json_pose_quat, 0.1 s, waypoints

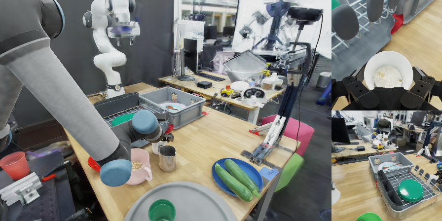R 629 -8 63, 49 45 -74, 68 -74 0, 85. Camera 260 -535 532, 56 70 -44, 77 -64 -4
{"arm": {"position": [0.629, -0.008, 0.063], "rotation": [0.129, -0.870, -0.339, -0.334], "gripper": 0.085}}

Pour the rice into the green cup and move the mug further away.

{"arm": {"rotation": [0.129, -0.870, -0.338, -0.335]}}
